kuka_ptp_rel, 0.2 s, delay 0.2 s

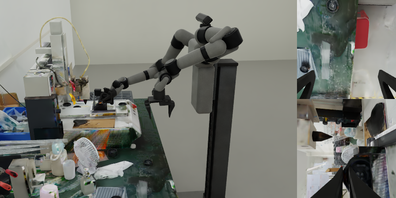R joints -23 26 -25 -73 108 38 -13, 585 -56 239, 59 80 -15, -3 -17 -99, 8. L joints -65 101 -75 -129 -1 19 -64, 280 357 313, -4 2 -100, -100 -4 4, 89. Camera 472 1804 931, -9 -94 -34, -100 9 0

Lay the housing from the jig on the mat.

R: PTP_REL {A1 -0.16, A2 0.10, A3 -0.10, A4 -0.70, A5 0.44, A6 -0.28, A7 0.80}
R: GRIP(0.0)
L: GRIP(89.1)
